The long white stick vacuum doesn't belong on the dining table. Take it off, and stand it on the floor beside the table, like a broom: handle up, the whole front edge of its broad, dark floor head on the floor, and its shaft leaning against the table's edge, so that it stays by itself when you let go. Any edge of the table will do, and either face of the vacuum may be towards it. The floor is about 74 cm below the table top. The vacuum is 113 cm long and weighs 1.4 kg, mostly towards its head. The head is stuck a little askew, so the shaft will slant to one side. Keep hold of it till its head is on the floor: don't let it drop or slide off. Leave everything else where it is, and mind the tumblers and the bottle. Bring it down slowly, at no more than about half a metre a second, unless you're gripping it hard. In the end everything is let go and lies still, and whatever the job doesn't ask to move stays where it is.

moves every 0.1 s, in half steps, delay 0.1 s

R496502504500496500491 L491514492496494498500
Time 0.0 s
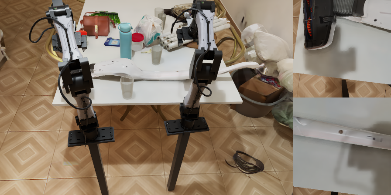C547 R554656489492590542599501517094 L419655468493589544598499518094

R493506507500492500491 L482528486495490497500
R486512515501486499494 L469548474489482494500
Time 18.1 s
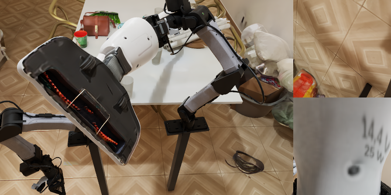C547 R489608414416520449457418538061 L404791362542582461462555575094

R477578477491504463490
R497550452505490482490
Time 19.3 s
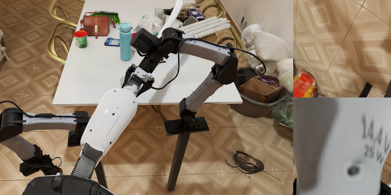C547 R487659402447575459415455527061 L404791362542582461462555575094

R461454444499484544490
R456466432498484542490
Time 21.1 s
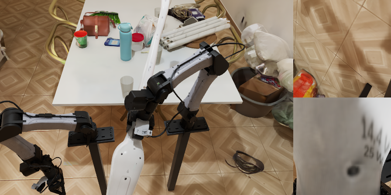C547 R492701388465593488406465501061 L404791362542582461462555575094

R417482446496496544490
R419490454499496541490
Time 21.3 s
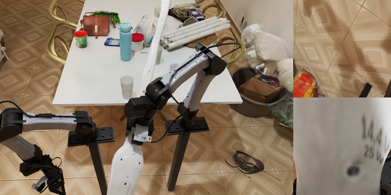C547 R491708387465593492406465499061 L404791362542582461462555575094

R419496457502498541490
R416512457505498541490
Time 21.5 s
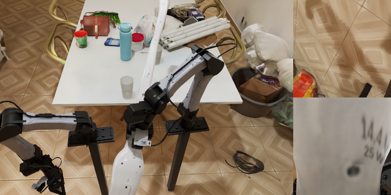C547 R491712386466594496406466496061 L404791362542582461462555575094

R419494457500498543490
R424500466503498540490
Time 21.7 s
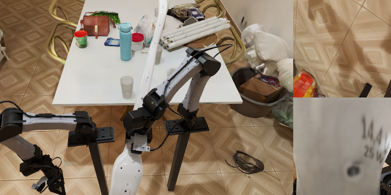C547 R490716386466594499406466495061 L404791362542582461462555575094

R424506472506498540490
R421522471512498540490
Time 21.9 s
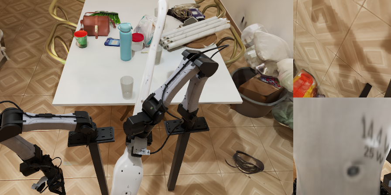C547 R490722386466594504406466493061 L404791362542582461462555575094

R424504472506498540490
R429508483511498539490
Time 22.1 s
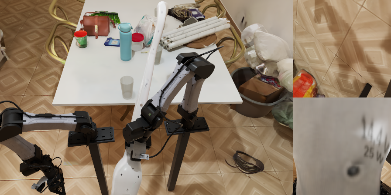C547 R490728386466594508406466491061 L404791362542582461462555575094

R433514490515498538490
R430530490521498538490
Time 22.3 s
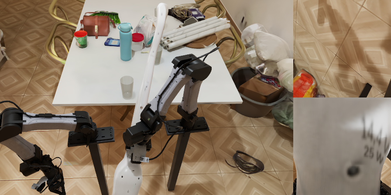C547 R490732387466593511406467490061 L404791362542582461462555575094

R433512490515498538490
R440514502519498537490
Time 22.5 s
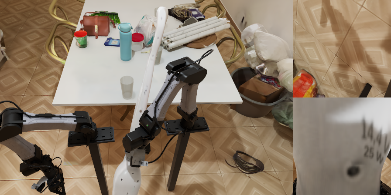C547 R489738387466593515406467488061 L404791362542582461462555575094

R443518514523498535490
R440532516526498535490
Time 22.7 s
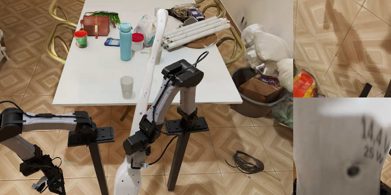C547 R490742388466592519406468487061 L404791362542582461462555575094

R443514514523498535490
R450514526526496533490
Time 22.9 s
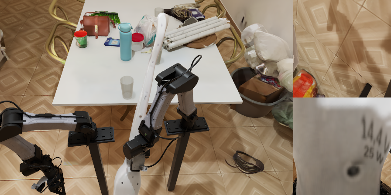C547 R489748389465591522406468486061 L404791362542582461462555575094

R454518533531496531490
R454534538535494533490
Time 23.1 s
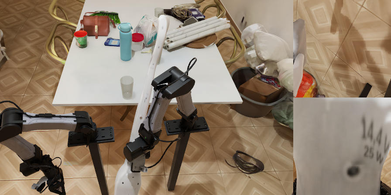C547 R489751391465590526406468485061 L404791362542582461462555575094

R454516533532494530490
R461514546537492529490
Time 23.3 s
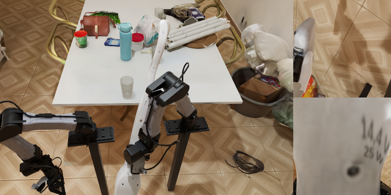C547 R489757393465589529407468484061 L404791362542582461462555575094

R464514556540492526490
R464528565542492526490
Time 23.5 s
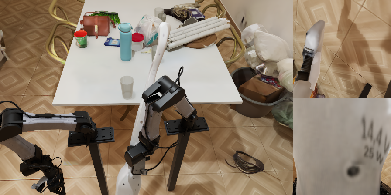C547 R490761395464588532407469482061 L404791362542582461462555575094

R466510558538492525490
R468508569541492522490
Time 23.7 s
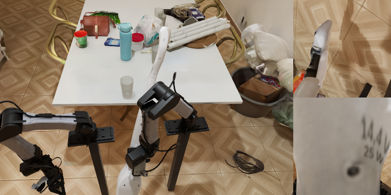C547 R490765396464587533407468481061 L404791362542582461462555575094

R469510579544492520490
R470524586544492520490
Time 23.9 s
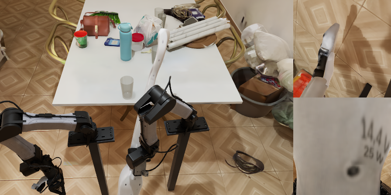C547 R491769399464586536407470479061 L404791362542582461462555575094

R470508575543492518490
R473500575543492515490
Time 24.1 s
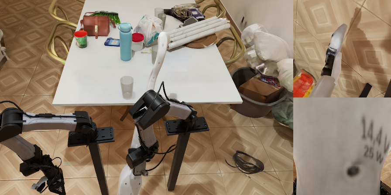C547 R491775403465585539407471479061 L404791362542582461462555575094

R471494569542490514490
R468498566537490515490
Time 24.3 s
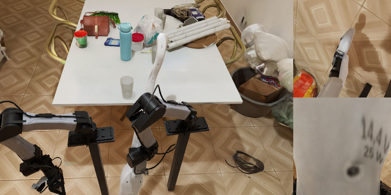C547 R492778407466584541406473478061 L404791362542582461462555575094

R468496563536492513490
R471490561538492512490
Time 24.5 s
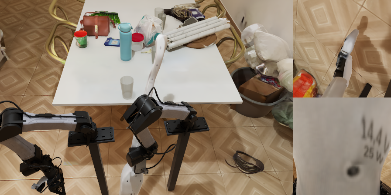C547 R491781409466584542406473478061 L404791362542582461462555575094

R474484555538490512490
R480480553538492509490
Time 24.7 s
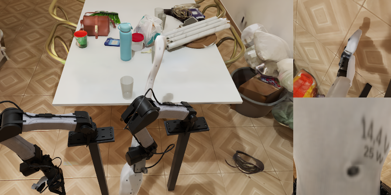C547 R491783411466584542406473478061 L404791362542582461462555575094

R486478553536492508490
R493478555538494506490
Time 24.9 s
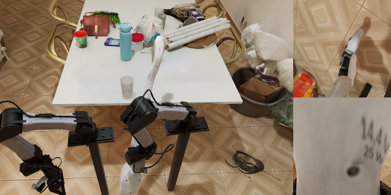C547 R490784411466584542406473477061 L404791362542582461462555575094

R498480558538494504490
R502482560540496502490
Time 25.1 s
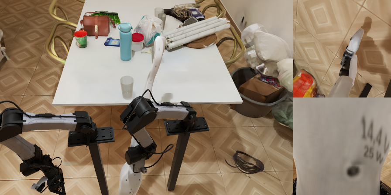C547 R490784412466584542406473478061 L404791362542582461462555575094

R500478557540494502490
R497474554538494504490
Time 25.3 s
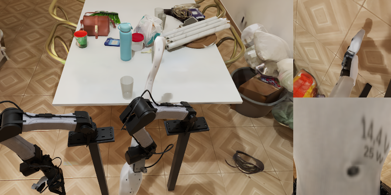C547 R491785413467584543406474478061 L404791362542582461462555575094

R496472549538492504490
R494470548537492505490
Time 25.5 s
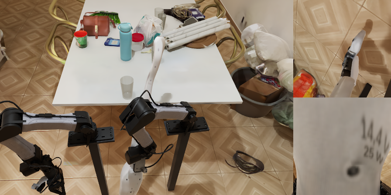C547 R491785413467584543406474478061 L404791362542582461462555575094

R494470548537492505490
R496470549537492505490
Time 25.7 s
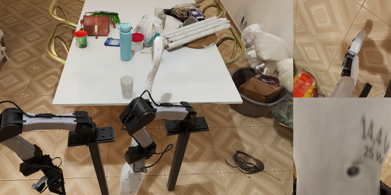C547 R491785413467584543406474478061 L404791362542582461462555575094

R497472548537494505490
R499472547535496506490
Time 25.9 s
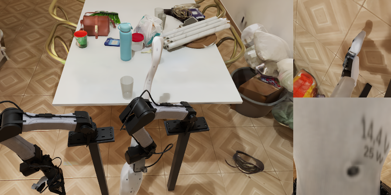C547 R490785414466583544406475476061 L404791362542582461462555575094

R498474542532498506490
R498476537527500506490
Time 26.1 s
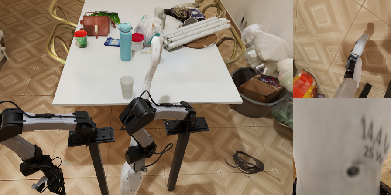C547 R490784415466582546407476473061 L404791362542582461462555575094

R496478528521502508490
R497482524517504507490
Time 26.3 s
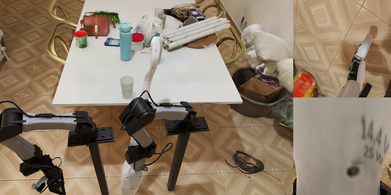C547 R490784416465580549407477471061 L404791362542582461462555575094

R499486520514504506490
R499488514510504505490
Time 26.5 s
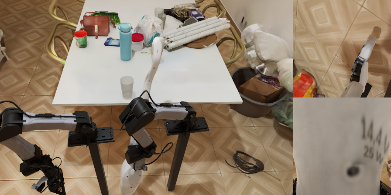C547 R489783417464578551407476471061 L404791362542582461462555575094

R502492511507504502490
R504494507
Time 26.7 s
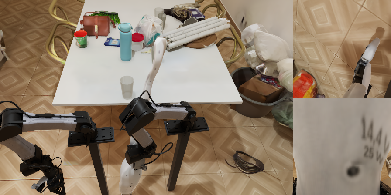C547 R489782418463576553408476470061 L404791362542582461462555575094

R504498504
R504498502
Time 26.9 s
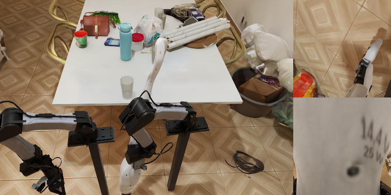C547 R489782418463576554408476471061 L404791362542582461462555575094

hold
hold
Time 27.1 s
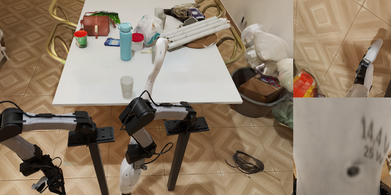C547 R489782419463576554407476471061 L404791362542582461462555575094

hold
hold
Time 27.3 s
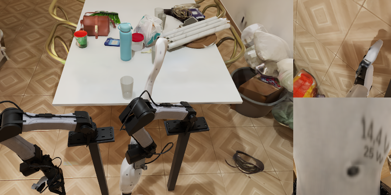C547 R490782419464576555407477472061 L404791362542582461462555575094

R496498498
R495498497
